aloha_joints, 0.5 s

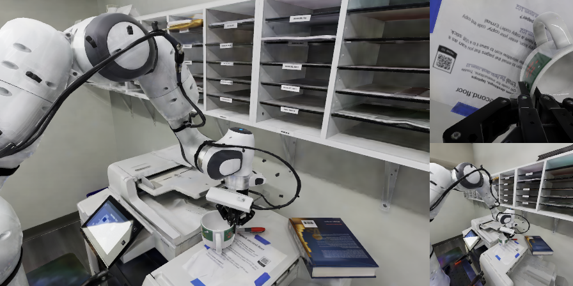R joints 5 35 -9 -115 12 148 -30, 592 -37 75, -3 4 -100, -27 96 5, 7. Camera 14 -469 632, 71 63 -33, 66 -75 -1
[0.087, 0.605, -0.161, -2.003, 0.217, 2.582, -0.524, 0.09]

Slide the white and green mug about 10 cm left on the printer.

[0.082, 0.615, -0.153, -1.996, 0.222, 2.593, -0.526, 0.00]
